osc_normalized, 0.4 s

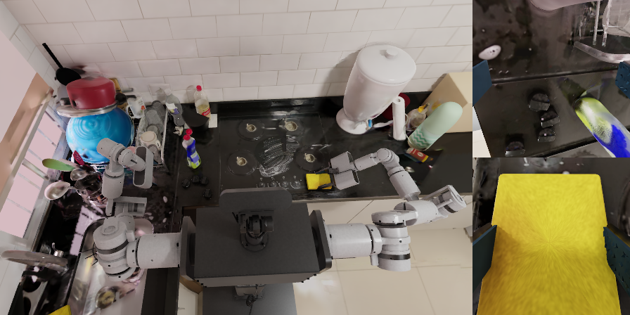R 385 -372 38, 2 68 -74, 100 -4 -1, 69. L 407 414 154, 29 -1 -96, 96 -3 29, 94. Camera -170 41 1221, 52 -1 -86, -5 -100 -2

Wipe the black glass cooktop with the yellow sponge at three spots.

[0.003, 0.576, 0.199, 0.007, -0.006, -0.003, -0.24, 0.000, 0.000, 0.000, 0.000, 0.000, 0.000, -1.00]
